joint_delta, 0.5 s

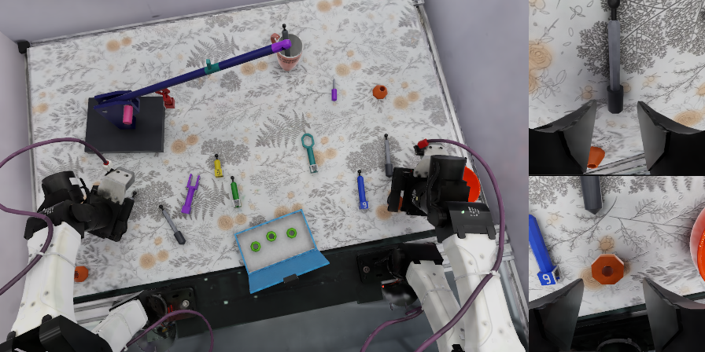R joints -12 48 31 -51 0 3, 152 -338 59, 37 -9 -92, -25 -97 0, 63. L joints 15 83 47 -47 9 46, 220 364 35, 17 -11 -98, -52 -85 1, 44. Camera 116 9 883, 18 -3 -98, -18 -98 0

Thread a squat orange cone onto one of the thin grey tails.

R500500500500500500501 L499515474545498500500
